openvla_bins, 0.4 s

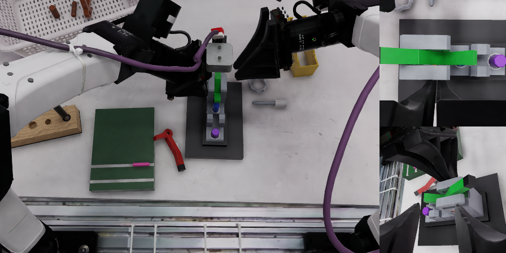R 94 -112 618, -97 18 17, 3 -60 80, 38. L 29 -73 672, 78 24 58, -2 93 -36, 5. Camera 690, -1 -36 -93

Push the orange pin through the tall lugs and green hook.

128 128 128 128 128 127 116 107 123 129 131 119 134 11
